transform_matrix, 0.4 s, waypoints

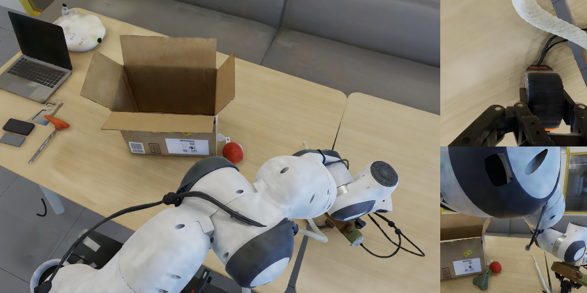R 567 -406 48, 3 2 -100, 47 88 3, 35. Camera 85 -210 1043, 48 23 -85, 42 -91 0
matrix: -0.881 0.471 0.033 0.567 0.472 0.881 0.020 -0.406 -0.020 0.034 -0.999 0.048; gripper: 0.035

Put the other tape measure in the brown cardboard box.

matrix: -0.881 0.472 0.027 0.566 0.472 0.881 0.026 -0.406 -0.011 0.036 -0.999 0.049; gripper: 0.000
